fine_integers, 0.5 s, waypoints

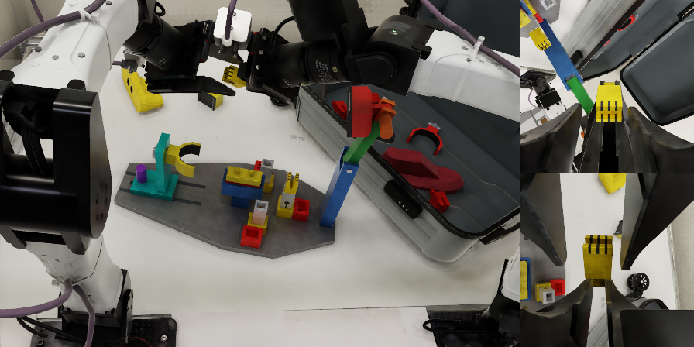R 311 100 254, 51 65 -57, 82 -17 54, 12. L 306 137 268, 30 -64 -71, 83 -19 52, 43. Camera -252 190 710, 63 -15 -76, -8 -99 13
31082,10021,25410,-18655,-19636,-14129,1161,30609,13710,26770,19629,13087,-1493,4344

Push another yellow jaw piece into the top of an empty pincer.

31082,10021,25408,-18655,-19636,-14128,0,31050,13844,26737,19612,13021,-1245,0
